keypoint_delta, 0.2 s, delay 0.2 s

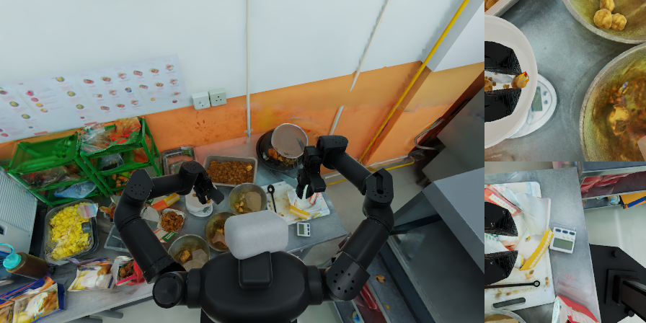R 277 1073 531, 2 97 -22, -99 0 -12, 19. L -195 1214 581, -1 100 0, -69 0 -72, 16. Camera 1268, -1 83 56, 100 1 0

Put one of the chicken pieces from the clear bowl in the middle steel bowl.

R500500500505500501496500500 L499474501503501503495501496
